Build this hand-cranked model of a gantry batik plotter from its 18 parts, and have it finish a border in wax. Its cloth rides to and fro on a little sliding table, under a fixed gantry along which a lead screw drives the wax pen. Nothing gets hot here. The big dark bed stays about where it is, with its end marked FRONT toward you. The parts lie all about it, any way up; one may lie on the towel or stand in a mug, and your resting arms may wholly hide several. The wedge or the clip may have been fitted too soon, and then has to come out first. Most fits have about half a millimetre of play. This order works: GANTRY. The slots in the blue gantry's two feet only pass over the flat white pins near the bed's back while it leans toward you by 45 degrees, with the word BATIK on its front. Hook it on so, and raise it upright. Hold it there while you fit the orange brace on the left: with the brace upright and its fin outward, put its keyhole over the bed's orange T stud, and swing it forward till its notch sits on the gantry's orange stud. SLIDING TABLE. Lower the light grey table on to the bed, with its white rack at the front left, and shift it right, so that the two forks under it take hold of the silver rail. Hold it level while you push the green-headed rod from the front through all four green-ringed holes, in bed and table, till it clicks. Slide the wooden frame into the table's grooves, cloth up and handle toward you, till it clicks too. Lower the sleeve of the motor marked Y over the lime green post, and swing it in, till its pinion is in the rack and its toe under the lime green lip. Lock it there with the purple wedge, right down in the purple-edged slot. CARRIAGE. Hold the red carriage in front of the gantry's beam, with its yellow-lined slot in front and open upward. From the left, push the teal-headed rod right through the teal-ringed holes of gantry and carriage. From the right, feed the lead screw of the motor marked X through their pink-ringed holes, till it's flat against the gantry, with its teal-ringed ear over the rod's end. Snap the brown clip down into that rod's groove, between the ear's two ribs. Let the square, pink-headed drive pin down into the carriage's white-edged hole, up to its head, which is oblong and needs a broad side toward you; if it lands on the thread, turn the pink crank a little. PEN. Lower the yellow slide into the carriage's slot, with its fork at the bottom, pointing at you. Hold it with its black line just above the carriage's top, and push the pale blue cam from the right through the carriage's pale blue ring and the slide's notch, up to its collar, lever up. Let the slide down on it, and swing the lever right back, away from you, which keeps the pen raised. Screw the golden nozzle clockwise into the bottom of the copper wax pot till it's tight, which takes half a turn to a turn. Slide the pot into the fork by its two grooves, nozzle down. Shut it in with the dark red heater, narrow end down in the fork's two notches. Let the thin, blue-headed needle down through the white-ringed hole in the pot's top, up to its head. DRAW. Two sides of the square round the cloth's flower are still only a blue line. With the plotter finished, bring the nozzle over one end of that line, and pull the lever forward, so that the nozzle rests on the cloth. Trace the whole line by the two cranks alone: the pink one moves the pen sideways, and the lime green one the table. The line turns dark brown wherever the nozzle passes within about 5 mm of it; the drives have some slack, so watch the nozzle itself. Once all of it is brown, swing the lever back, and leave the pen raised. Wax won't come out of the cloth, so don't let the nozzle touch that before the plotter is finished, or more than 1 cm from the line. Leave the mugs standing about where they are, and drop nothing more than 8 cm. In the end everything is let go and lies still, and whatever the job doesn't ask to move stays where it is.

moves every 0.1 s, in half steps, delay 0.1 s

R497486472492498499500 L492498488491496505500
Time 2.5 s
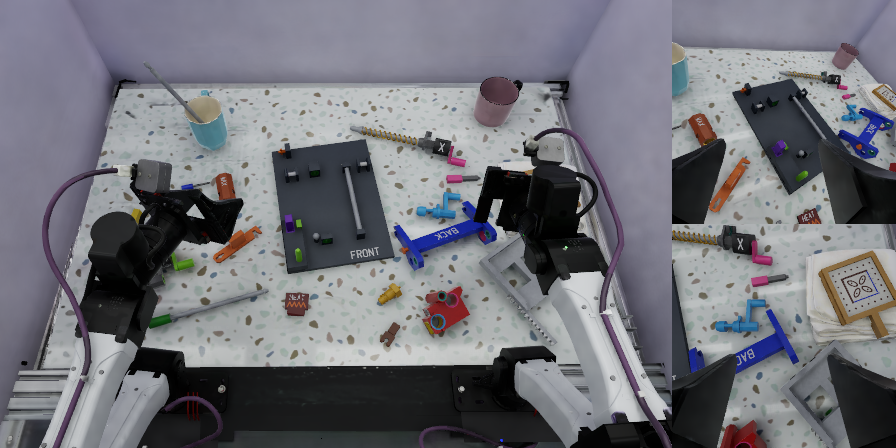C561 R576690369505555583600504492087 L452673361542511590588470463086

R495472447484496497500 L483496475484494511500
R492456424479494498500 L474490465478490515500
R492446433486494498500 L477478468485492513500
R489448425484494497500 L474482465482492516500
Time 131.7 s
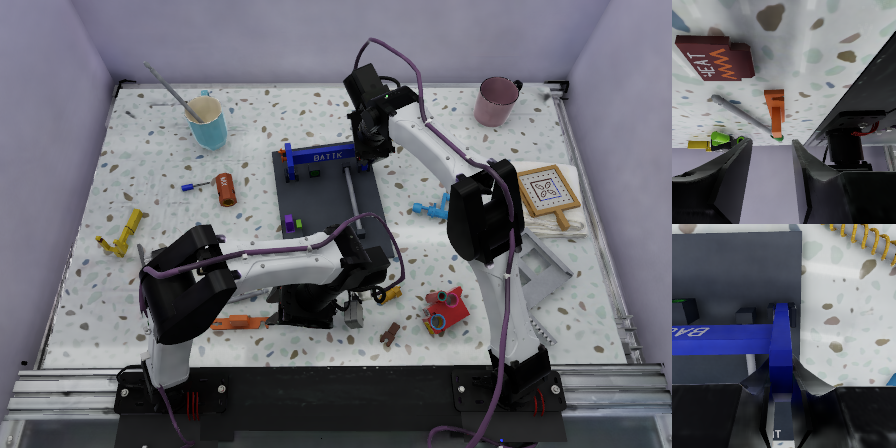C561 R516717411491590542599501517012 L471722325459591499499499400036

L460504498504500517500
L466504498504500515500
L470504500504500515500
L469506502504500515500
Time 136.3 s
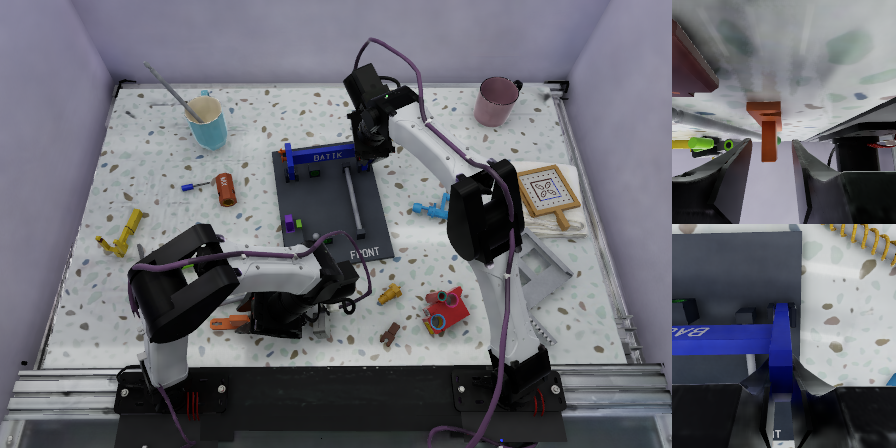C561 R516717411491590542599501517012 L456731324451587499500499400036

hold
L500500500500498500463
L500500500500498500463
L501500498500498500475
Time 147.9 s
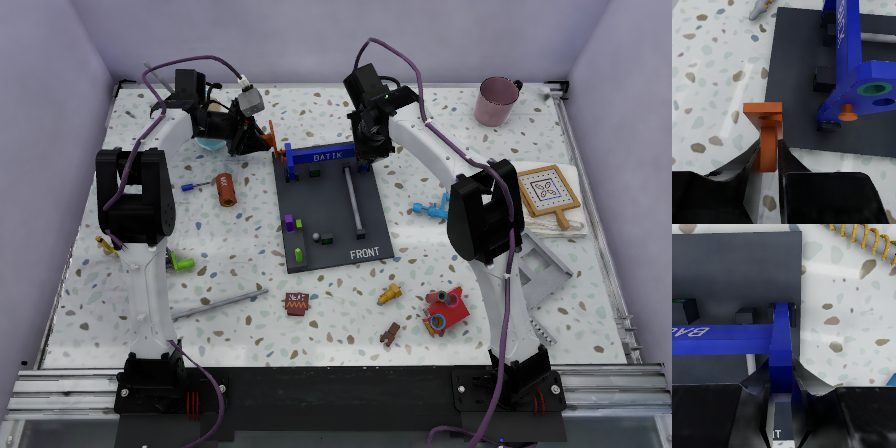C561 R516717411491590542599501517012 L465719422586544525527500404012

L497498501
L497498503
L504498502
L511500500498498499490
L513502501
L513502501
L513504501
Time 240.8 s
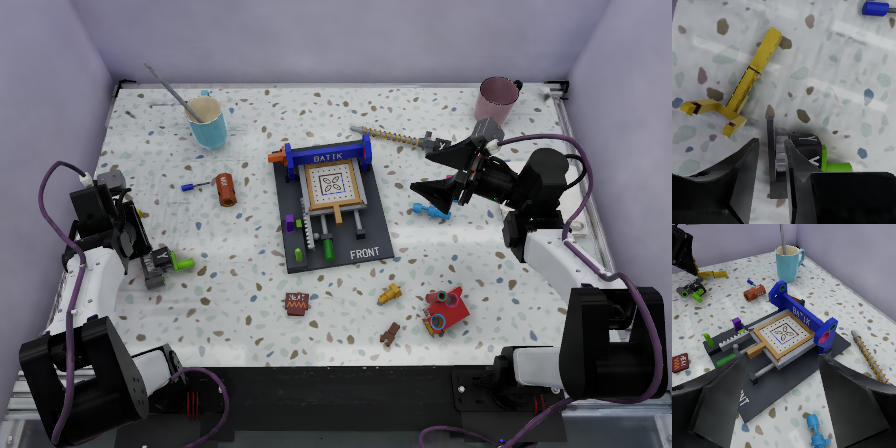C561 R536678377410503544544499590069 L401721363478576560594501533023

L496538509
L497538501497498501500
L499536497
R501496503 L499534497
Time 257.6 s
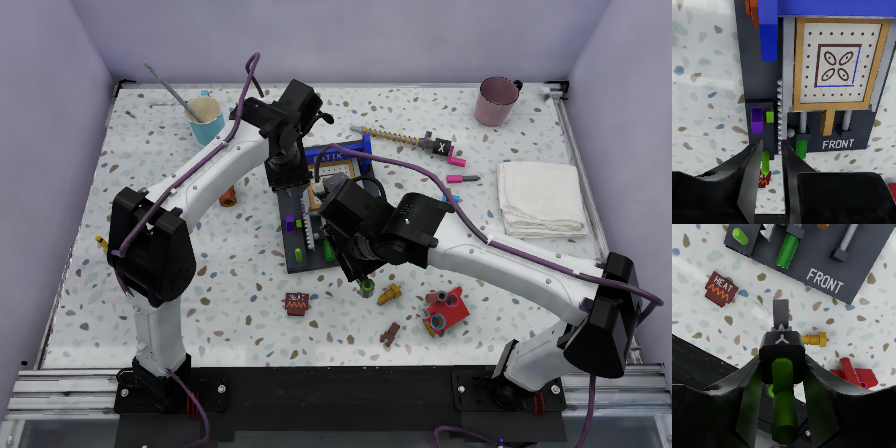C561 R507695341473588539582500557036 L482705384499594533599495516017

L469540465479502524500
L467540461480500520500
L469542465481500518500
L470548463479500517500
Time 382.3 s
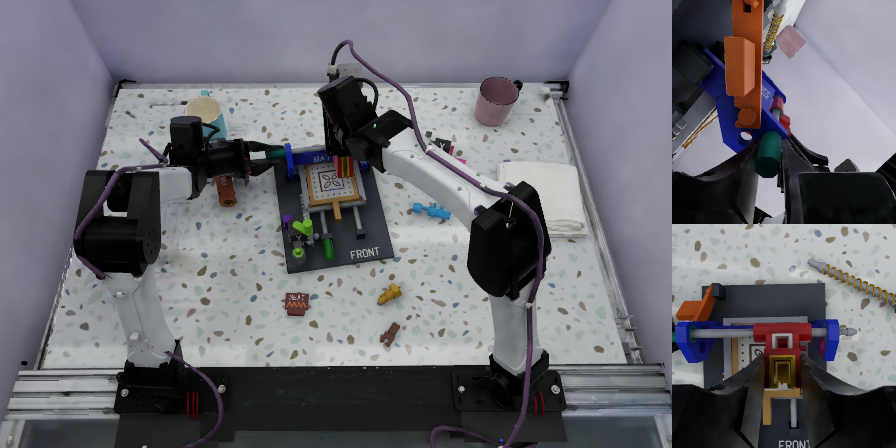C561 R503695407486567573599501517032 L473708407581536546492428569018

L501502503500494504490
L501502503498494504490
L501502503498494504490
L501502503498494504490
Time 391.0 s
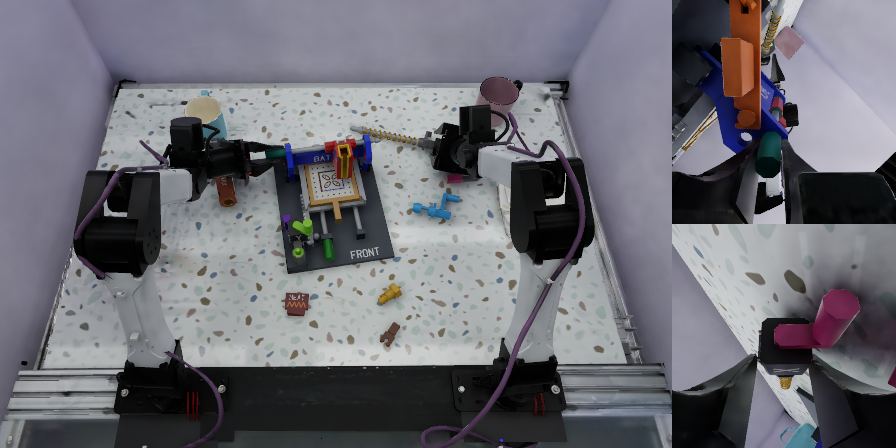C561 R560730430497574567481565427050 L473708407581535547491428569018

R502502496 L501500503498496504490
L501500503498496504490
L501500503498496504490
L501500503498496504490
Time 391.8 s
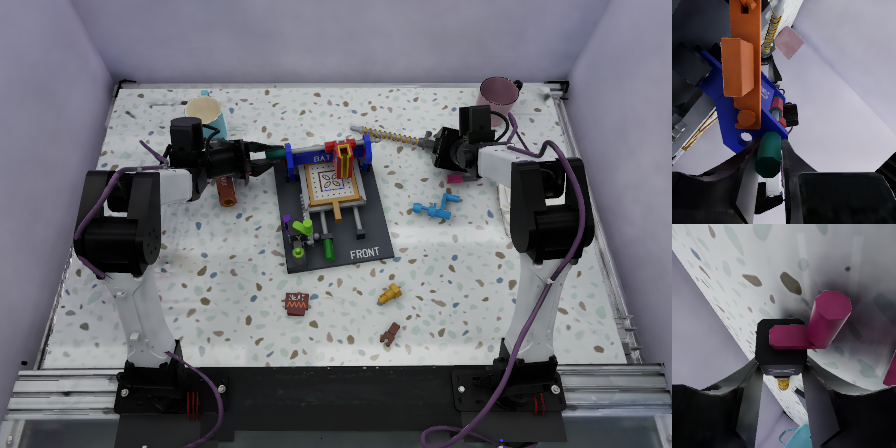C561 R560730429498575566481565426036 L473708407581535547491428569018

R500500500500500500465 L501500503498496504490
R500500500500500500465 L501500503498496504490
L501500503497496503490
L501500503498496504490
L501500503498496504490
L501500503498496504490
R501468494500494500490 L501500503498496504490
R501436487497488501490 L501500503498496504490
R529420478500484500490 L501500503498496504490
R556404472506478502490 L501500503498496504490
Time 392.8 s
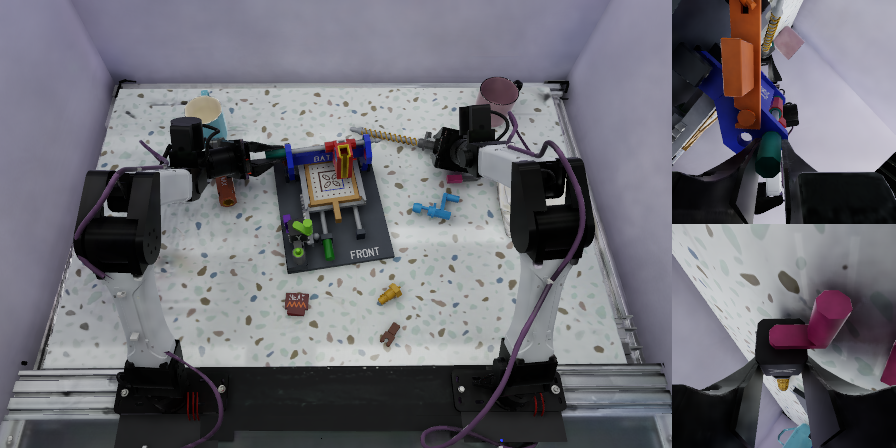C561 R559730427496577563484562423036 L473708407581535548491428569018

R585376485523476503490 L501500503498496504490
R600362491535470504490 L501500503498496504490
R593364492546466505490 L501500503498496504490
R578368490550460505490 L501500503498496504490
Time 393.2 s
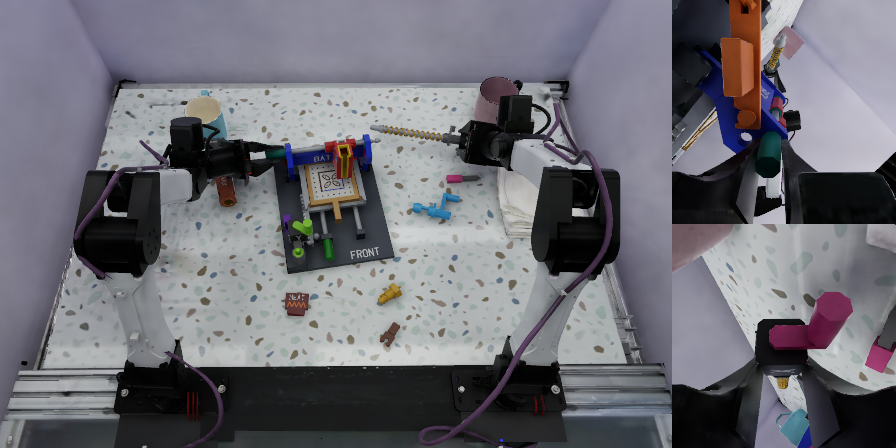C561 R577718425491573568488567426036 L473708407581535548491428569018

R555380489557456505490 L501500503498496504490
R540386489560452502490 L501500503498496504490
R522408490562454503490 L501500503497496503490
R510426491562454503490 L501500503498496504490
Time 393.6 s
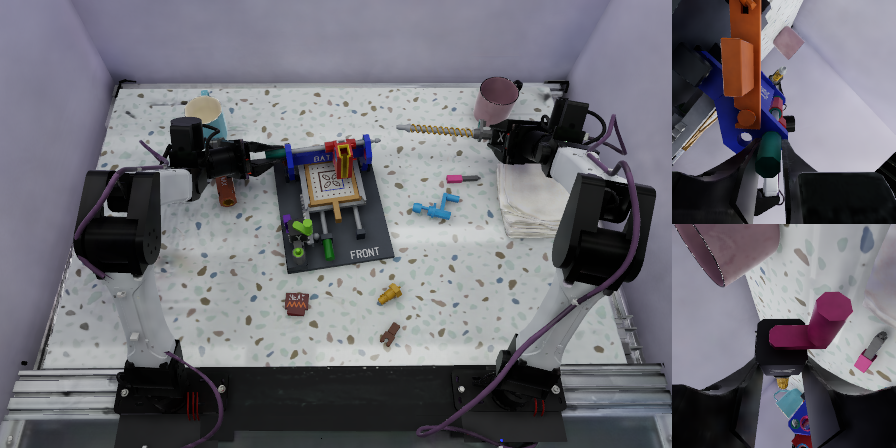C561 R588712422479562576496577436036 L473708407581535548491428569018

R480446491560456502490 L501500503498496504490
R453460493558458501490 L501500503497496503490
R438480493547466503490 L501500503498496504490
R437492494535474504490 L501500503498496504490
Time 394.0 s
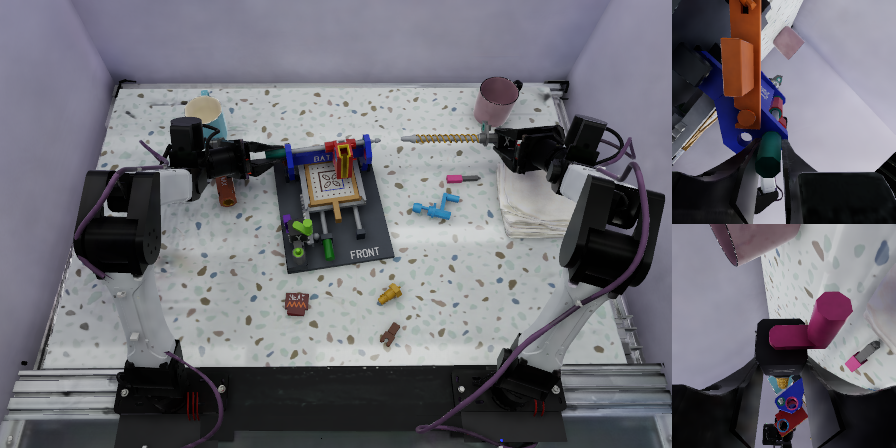C561 R587712419468548582503587451036 L473708407581535548491428569018

R440494498526478505490 L501500503498496504490
R448490499522482505490 L501500503498496504490
R460480502522486505490 L501500503498496504490
R465472505520490504490 L501500503498496504490
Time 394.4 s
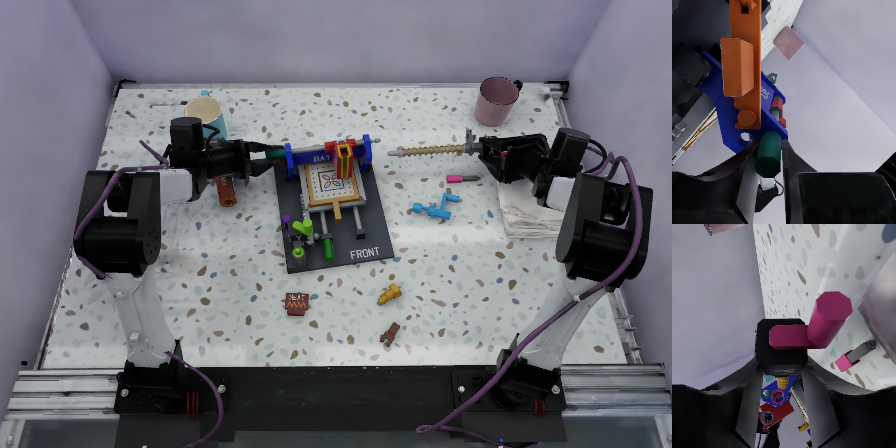C561 R580717418463544581506589454036 L473708408581535548491428569018

R467466505520490504490 L501500503498496504490
R466462507517492505490 L501500503498496504490
R467462505517492505490 L501500503498496504490
R469462506515494505490 L501500503498496504490
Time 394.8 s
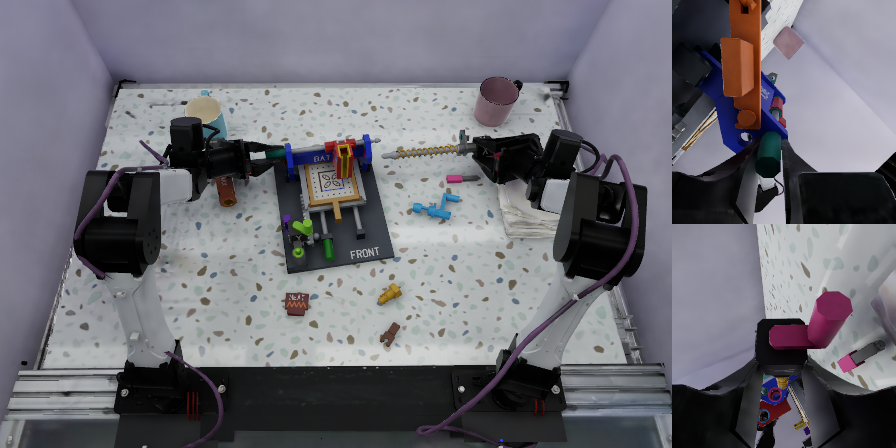C561 R577716418461542582507590457036 L473708408581535548491428569018

R472462505515494505490 L501500503498496504490
R477462507515496505490 L501500503497496503490
R484462506515496505490 L501500503498496504490
R489462506514498504490 L501500503498496504490
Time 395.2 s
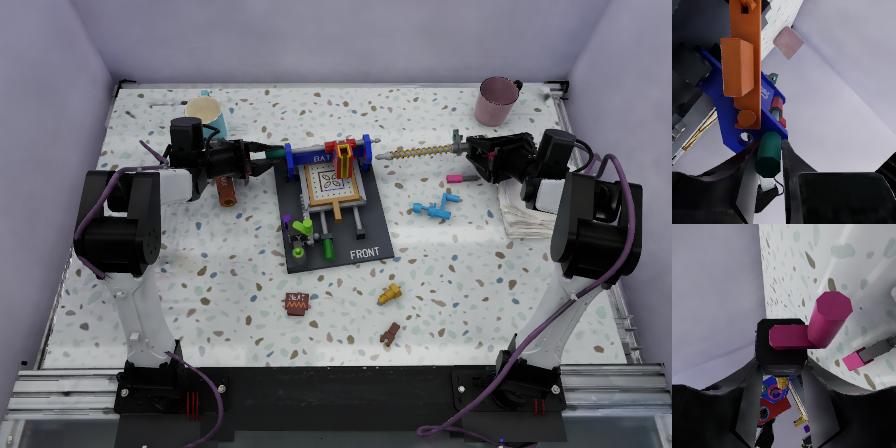C561 R574716419459541582507590458036 L473708408581535548491428569018

R491464505514498504490 L501502503497496503490
R491464505514498504490 L501500503498496504490
R491464505514498504490 L501500503498496504490
R491464505514498504490 L501500503498496504490
R491466505512498503490 L501500503498496504490
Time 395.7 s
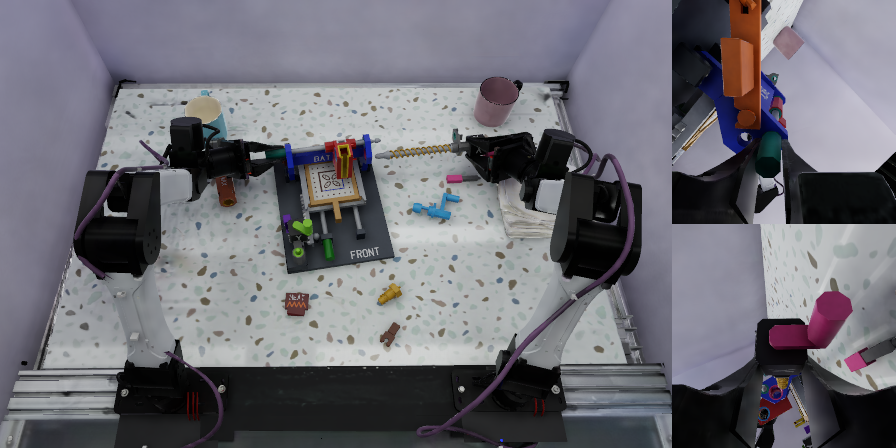C561 R574715419459540582506591459036 L473708408581535548491428569018

R494468504510498502490 L501500503498496504490
R495472502508498501490 L501500503498496504490
R497478501506498501490 L501500503498496504490
R496482498506496501490 L502500501497496503490
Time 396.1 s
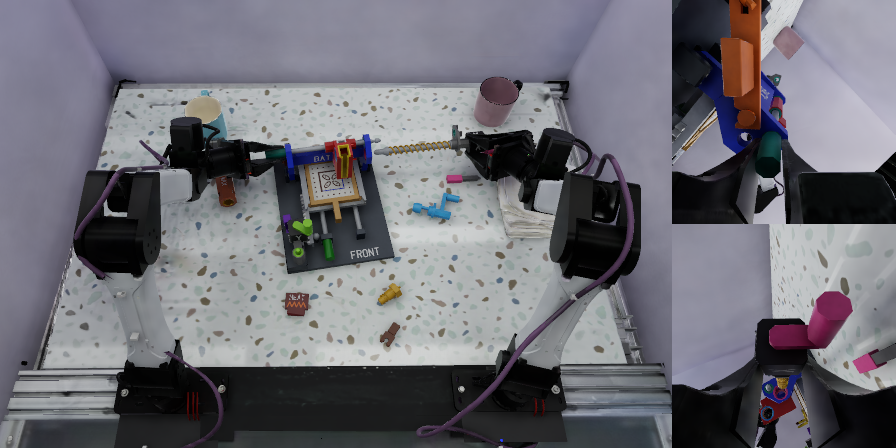C561 R573713420459537583506592462036 L473708408581535548491428569018

R496488498 L501500503498496504490
R499496497 L501500503498496504490
L501500503498496504490
L501502503498496504490
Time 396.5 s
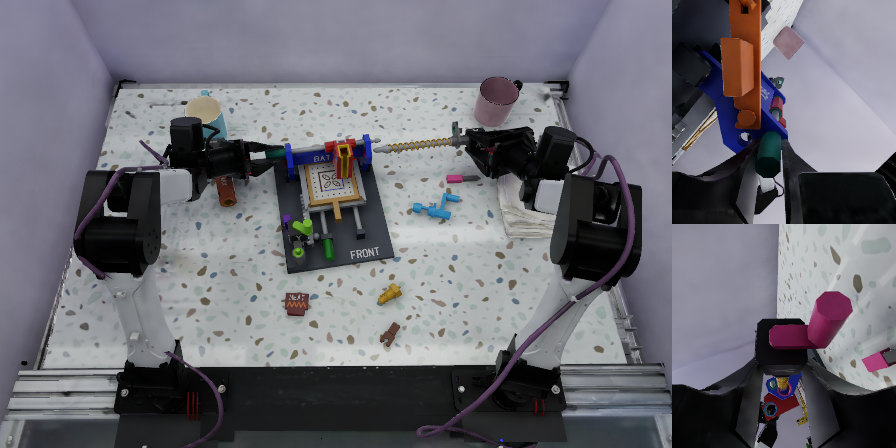C561 R573711419458535584506593464036 L473708408581535548491428569018

R503504499 L501500503498496504490
R503504499 L501500503498496504490
R503504499 L501500503498496504490
R503504499 L501500503498496504490
R503504499 L501500503498496504490
R503502499 L501500503498496504490
R502502501 L501500503498496504490
R489502500498502499490 L501500503498496504490
R473500497 L501500503497496503490
R459500495 L501500503498496504490
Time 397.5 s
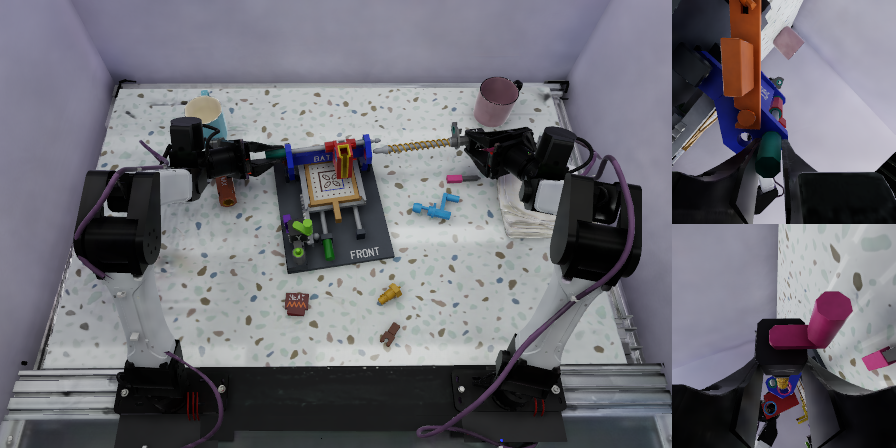C561 R572712419457535583506593463036 L473708408581535548491428569018

R447498497 L501500503498496504490
R445490500503504499490 L501500503498496504490
R450484504507506499490 L501500503498496504490
R453484503511508500490 L501500503498496504490
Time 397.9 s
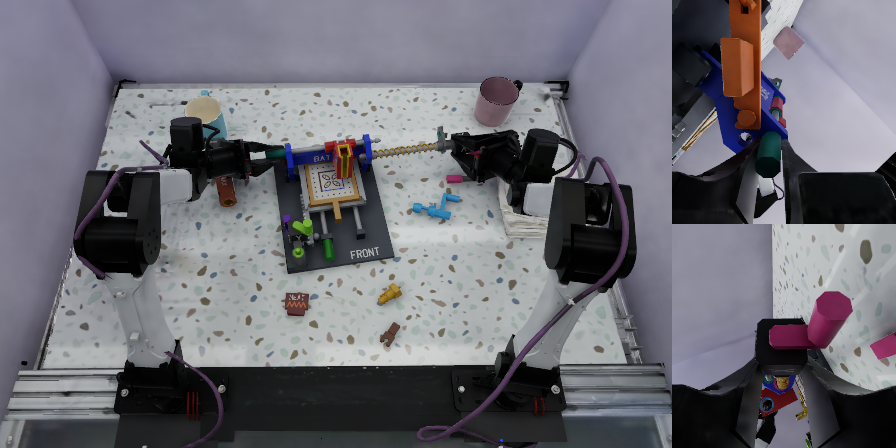C561 R563712417456536582507593463036 L473708408581535548491428569018

R449486502513506501490 L501500503497496503490
R454498502511506500490 L499500502497496503490
R462504503510504502490 L501500503498496504490
R469510502508504501490 L502500501
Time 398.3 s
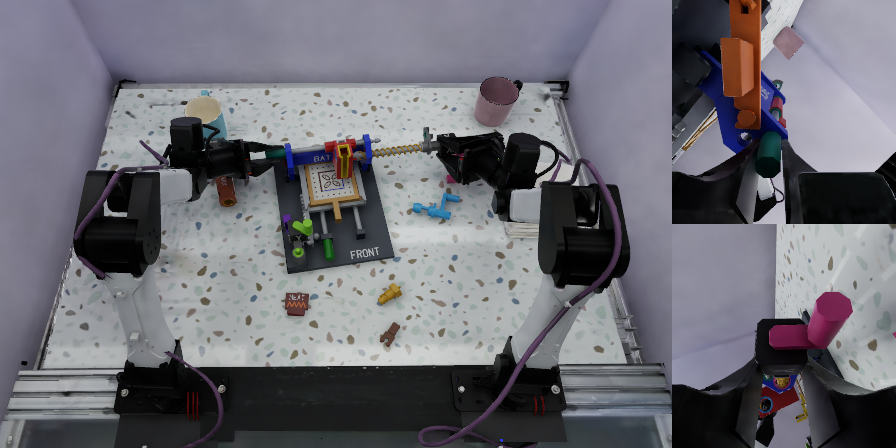C561 R555711416456533583507594466036 L473708408581535548491428569018

R475514502508504501490 L501500503498496504490
R480520502504504502490 L501502503497496503490
R482522501 L501500503498496504490
R488514503504502502490 L501500503
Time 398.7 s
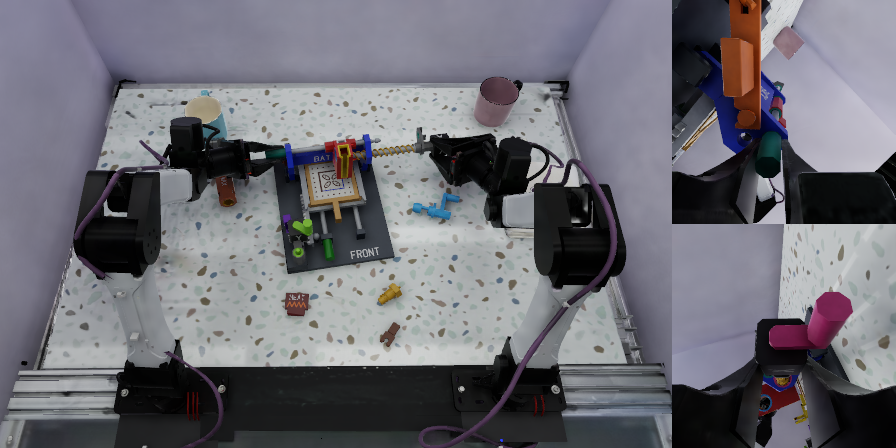C561 R553711415456530585507595470036 L473708408581535548491428569018

R489504504 L501500503498496504490
R491504505 L501500503498496504490
R491506505 L501500503498496504490
R491506505 L501500503
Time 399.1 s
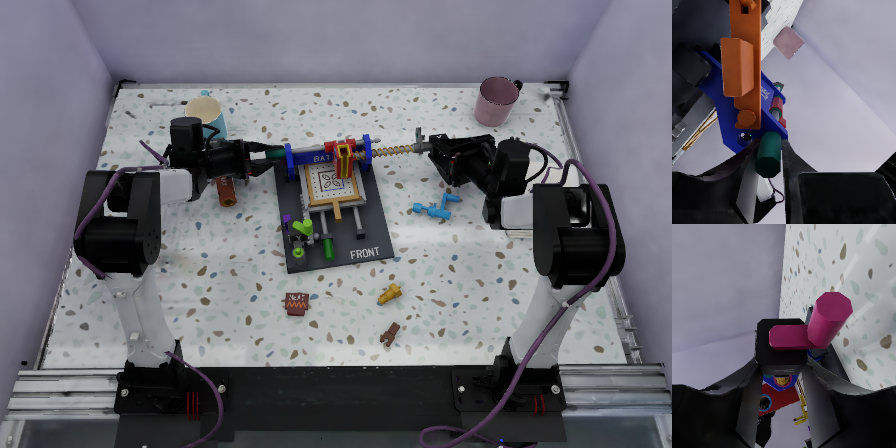C561 R552711415457529585506595471036 L473708408581535548491428569018

R491506505 L501500503498496504490
R491506505 L501500503498496504490
R493506506 L501500503498496504490
R496506505 L501500503498496504490
R498506504 L501500503
R500504504 L501500503497496503490
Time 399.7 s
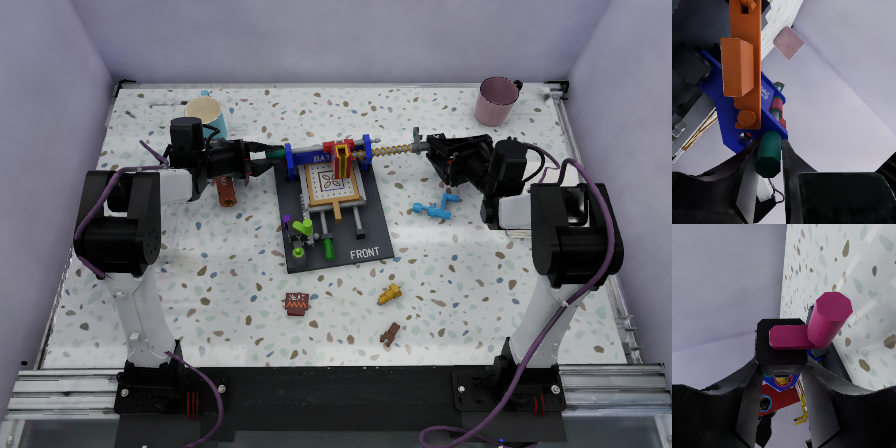C561 R551711415456528585506596471036 L473708408581535548491428569018

R503502503 L501500503498496504490
R505502504
R505500504 L501500503498496504490
R503500503 L501500503498496504490
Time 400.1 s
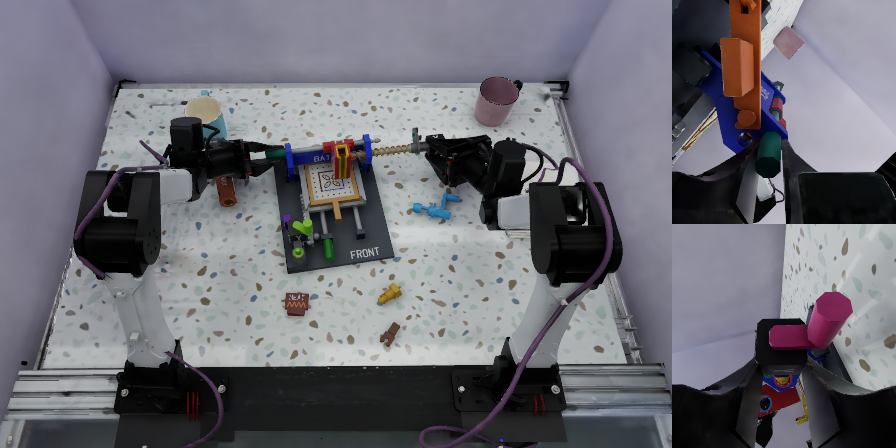C561 R551711415456528585505596471036 L473708408581535548491428569018

R503500503 L499500502498496504490
R503500503 L501500503
R503498503 L501502503498496504490
R503498503 L502500501
L501500503498496504490
L501500503
L499500502498496504490
L501500503
L502500501
R488494503514502502490 L501500503
R474488504527504503490 L502500501
R459488499534504506490 L501500503
R449488491536504507490
R451492483535504509490
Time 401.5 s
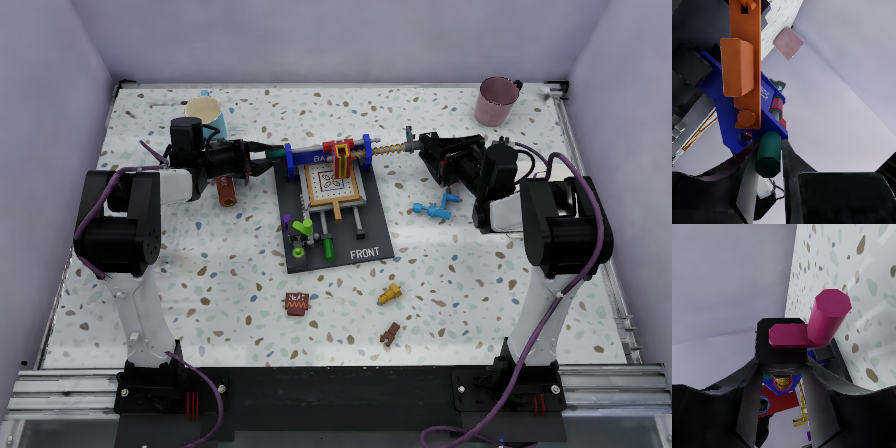C561 R544711416455516588504599484036 L473708408580535548491428569018

R452492479534504508490
R469494482525504507490
R468498479520502504490
R470502478514502502490
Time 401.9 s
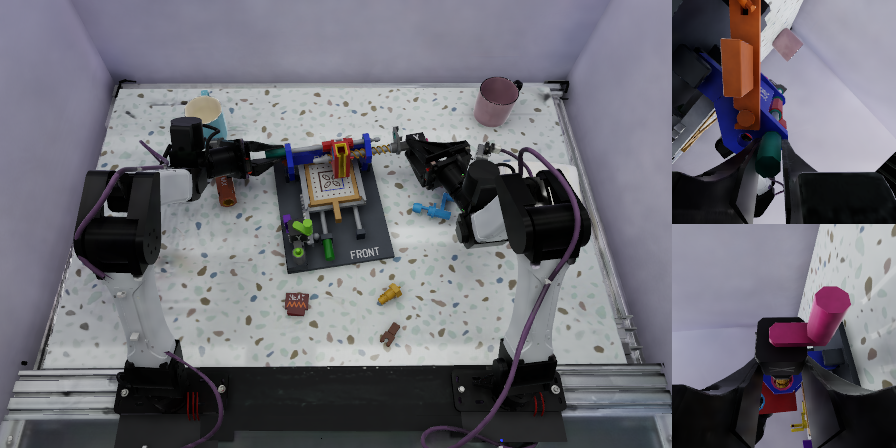C561 R539711416456504590501600496036 L473708408580536549490428569018

R470506478512500503490
R467504481510498502490
R470500485510498502490 L502502496
R478498490511498500490 L502500496
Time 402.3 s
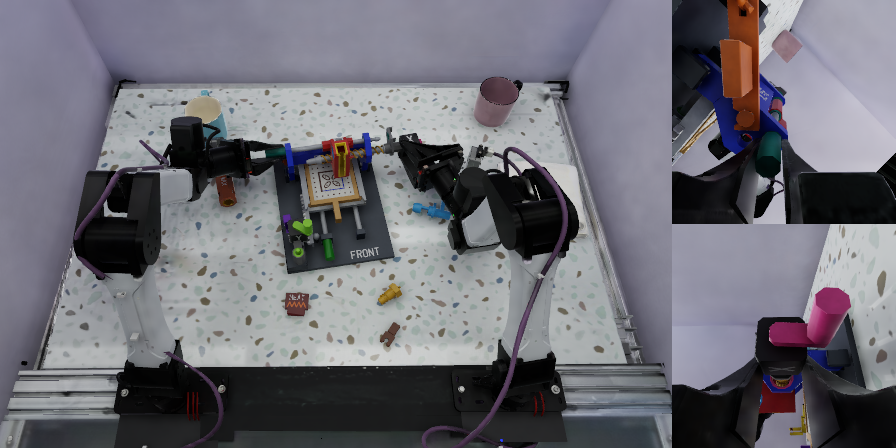C561 R537711415457500590500600500036 L473708408579536549490428568018

R475496491509496500490 L502500496
R478496486504496500490 L502502496
R478498480 L502502496
R478500480 L502502496
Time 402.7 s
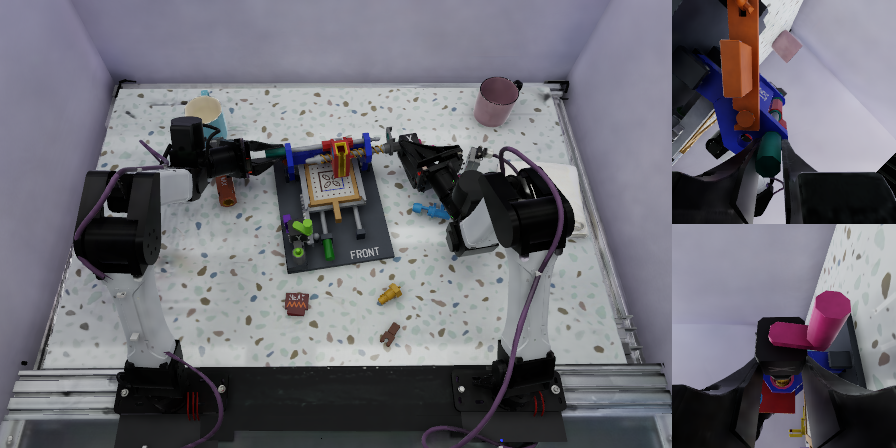C561 R536711415457497590500600503036 L473708408579536549491428568017

R485502480 L502502496
R492500483 L502502496
R494500484 L502502496
R494500484 L502502496
R494500484 L502502496
R494502484 L502502496
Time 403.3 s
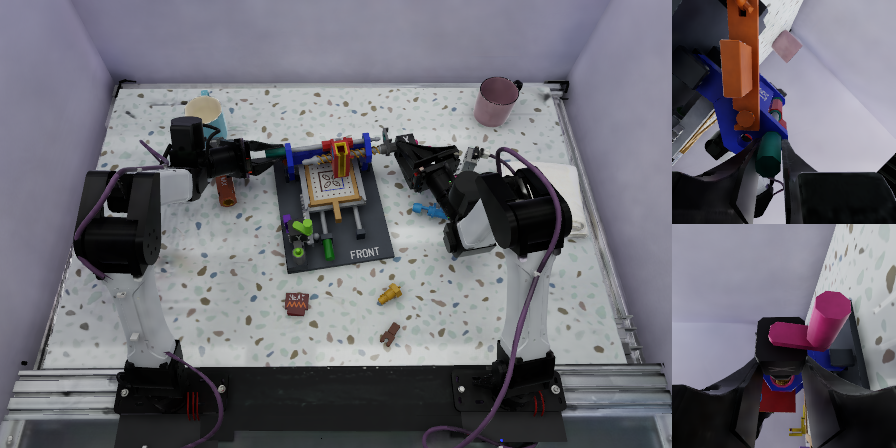C561 R535711415458497590500600503036 L473708408579536549491428568017

R494500484 L502502496
R492500488 L502502496
R491500490 L502502496
R492500492 L502502496
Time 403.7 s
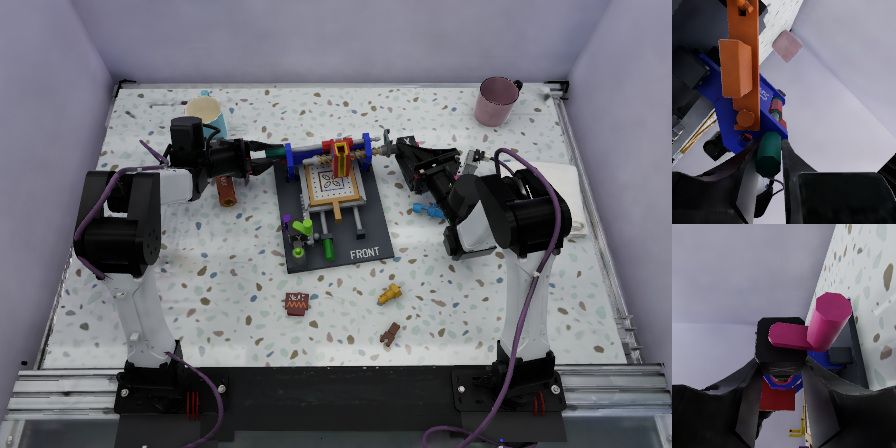C561 R535711414458497591500600503036 L473708408579536549491428568017

R492500494 L502502496
R492500494 L502502496
R491500496 L502502496
R493500497 L502502496
R493500497 L502502496
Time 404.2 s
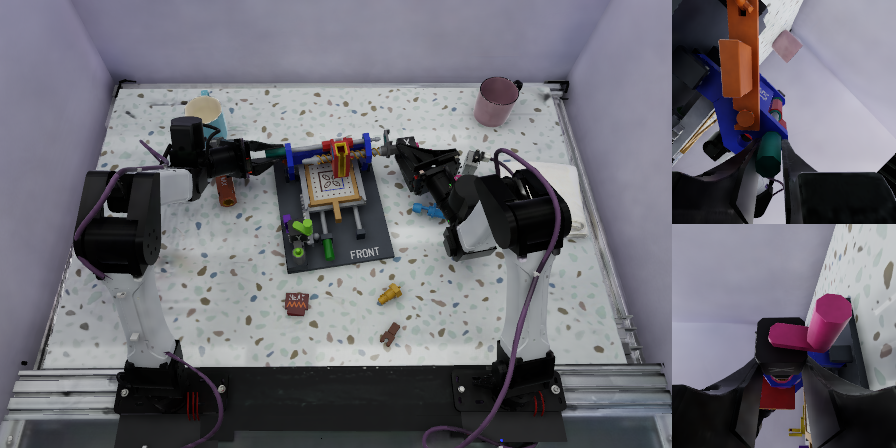C561 R535711413458497591500600503036 L473708408579536549491428568017

R494500498 L502502496
R496500498 L502502496
L502502496
L502502496
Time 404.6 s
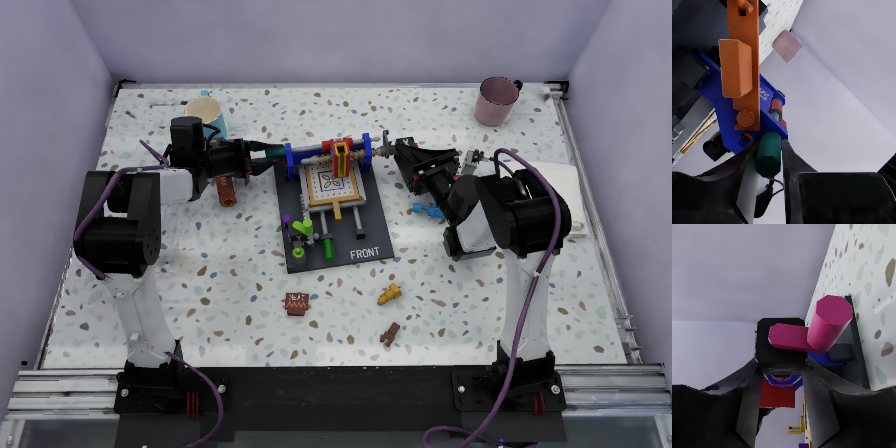C561 R535711413457497590500600504036 L473708408579536549491428568017

hold
hold
L502502496
L502502496
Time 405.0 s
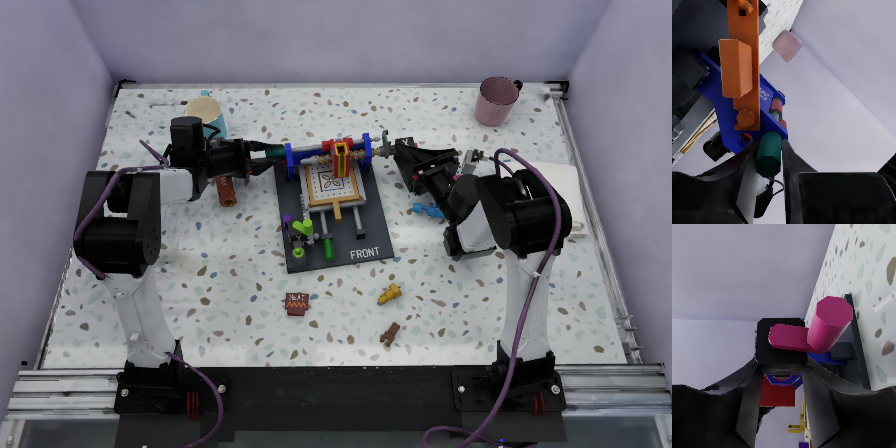C561 R534711413456497590500600503036 L473708408579536549491428568018

R506498507493502501490
R512496512488506502490 L502502496
R508508506487504501490
R504522500490504502490 L502502496
R503516503496504505490 L502502496
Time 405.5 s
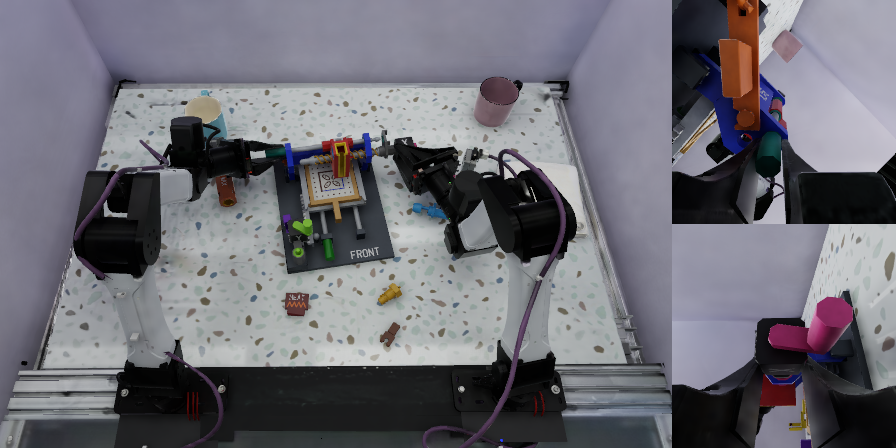C561 R534711413455501590501600499036 L473708408579536549491428568018

R499508508499502506490 L502502496
R505512513498502504490 L502502496
R511516520497502501490 L502502496
R511504520500502500490 L502502496
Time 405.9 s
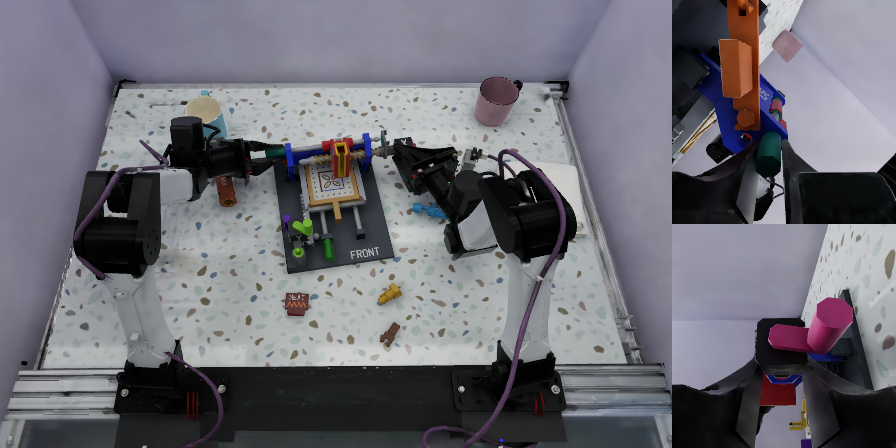C561 R533711413455501589501600499036 L473708408579536549491428568018

R510492522503502499490 L502502496
R514490519
R512490518503506497490
R513500510502508496490
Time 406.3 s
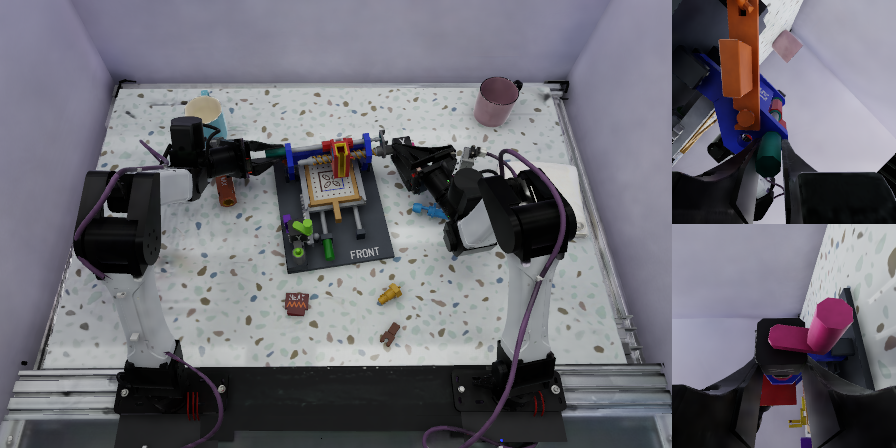C561 R533711413454502589502600499036 L473708408579536549491428568018

R513508501498510495490
R513506501499510497490 L502502496
R513502499501512498490
R511510500499512502490 L502502496
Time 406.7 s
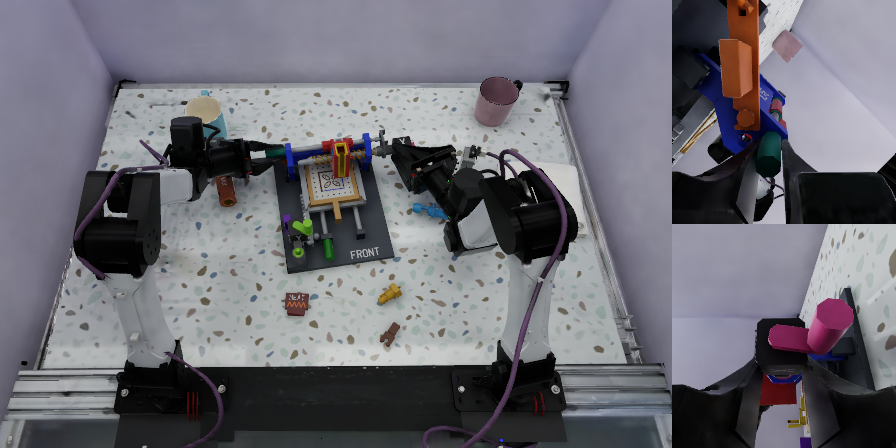C561 R533711413454502589503600499036 L473708408579536549491428568018

R509518500496512505490
R511520500496510505490
R513520501497510507490
R513512510499506506490
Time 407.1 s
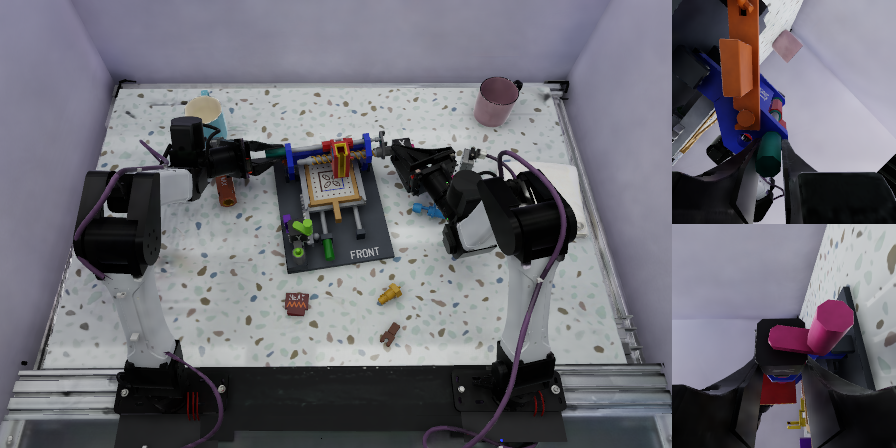C561 R532711412455502589503600499036 L473708408579536549491428568018

R515506520501506507490
R516498522505504504490
R518490523506504502490
R516494518503506503490
R518500514500508504490
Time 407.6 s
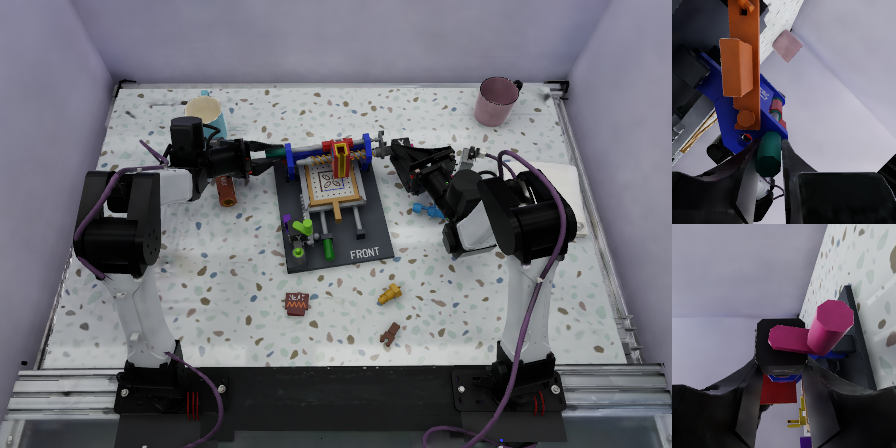C561 R532711412454502589503600499036 L473708408580536549491428568018

R518504510500508504490
R518504510500508504490
R518504510500508504490
R518504510500508504490
R518504510500508504490
R518504510500508504490
R518504510500508504490
R516504509500508504490
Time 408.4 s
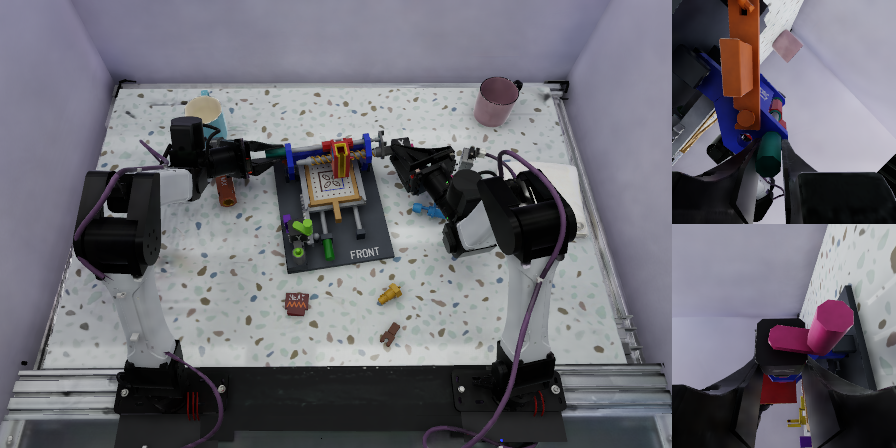C561 R532711412454501589502600500036 L473708408580536549491428568018

R512502507501508503490
R512500507501506503490
R510500507500506500490
R508500506
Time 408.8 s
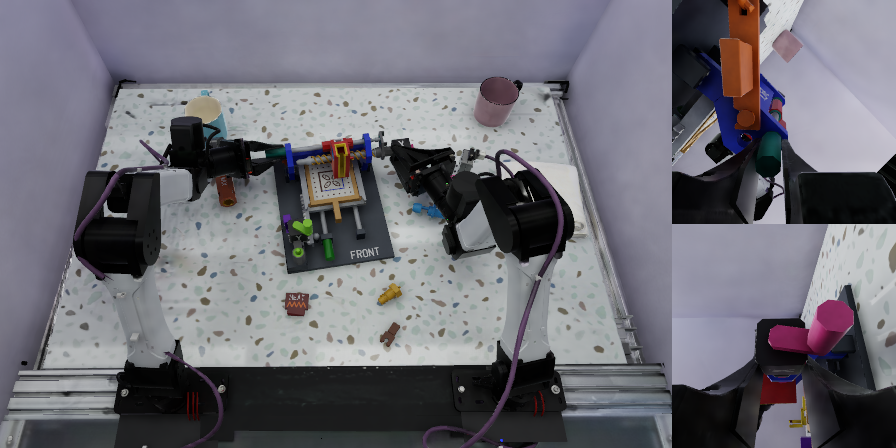C561 R532711412454501589501600500036 L473708408580536549491428568018

R508498506
R507498505
R505498504
R503500503
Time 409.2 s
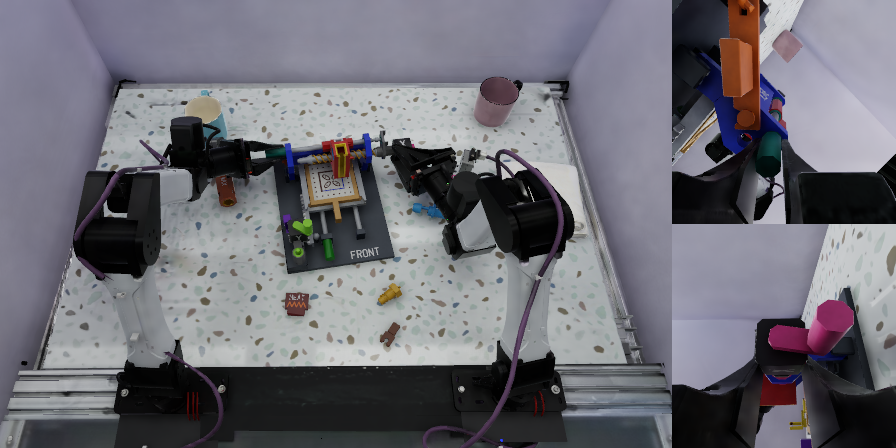C561 R533711413455501589501600500036 L473708408579536549491428568018

R503498503
R503498503
R503500503
R503500503
R503500503
R503500503
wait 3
R492498503503498499490
R482498505505494498490
R479498504505494498490
R474498504505492498490
R472498503505494498490
R474498504505498498490
R471500502
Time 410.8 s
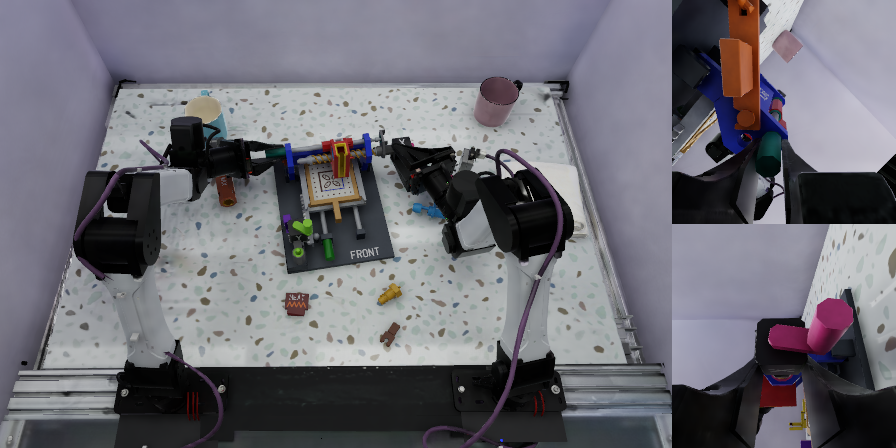C561 R533711413455500589501600500036 L473708408579536549491428568018

R467504501503496497490
R468504499
R476502496501496498490
R478498490
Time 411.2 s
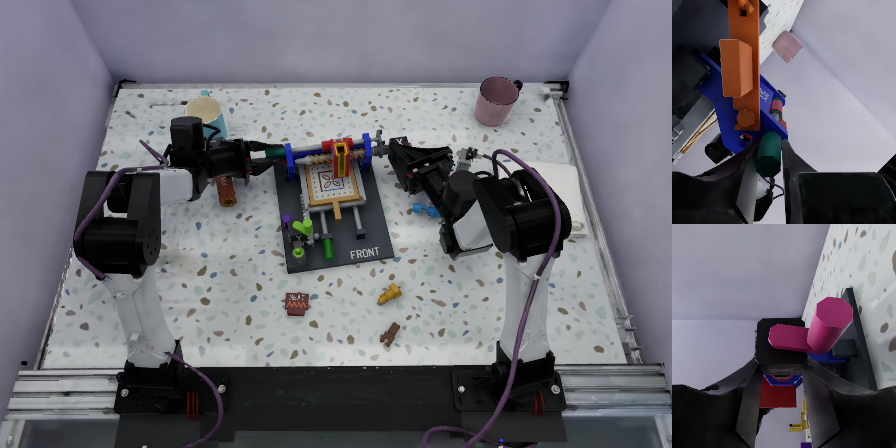C561 R531711413455500590501600500036 L473708408579536549491428568017

R478498490
R478500490
R478500490 L502502496
R478500490 L502502496
R478500490 L502502496
R478500490 L502502496
R480500491 L502502496
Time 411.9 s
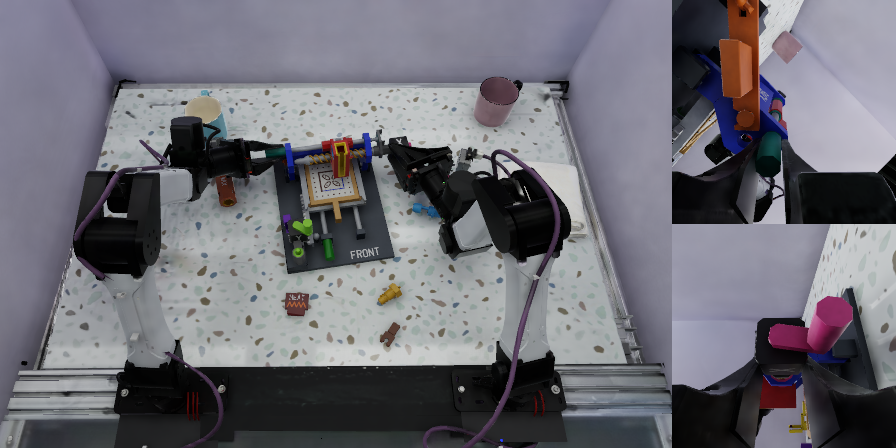C561 R531711413456500590501600500036 L473708408579536549491428568017

R484500491500494500490 L502502496
R484500491500494500490 L502502496
R484500491500494500490 L502502496
R484500491500494500490 L502502496
R486500492500494500490 L502502496
R486500492500494500490 L502502496
R486500492500492500490 L502502496
R484500491500492500490 L502502496
R486500492500494500490 L502502496
